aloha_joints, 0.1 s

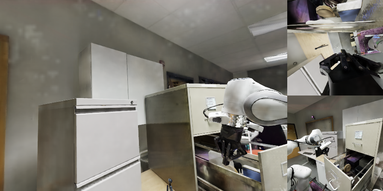R joints 13 -65 -20 -148 -26 100 -67, 290 -121 384, 27 -12 -96, -90 33 -29, 0. Camera 70 536 620, 73 -68 10, -68 -73 -5
[0.232, -1.140, -0.344, -2.580, -0.454, 1.741, -1.161, 0.00]

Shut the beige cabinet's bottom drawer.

[0.168, -1.470, -0.276, -2.632, -0.432, 1.514, -1.237, 0.00]
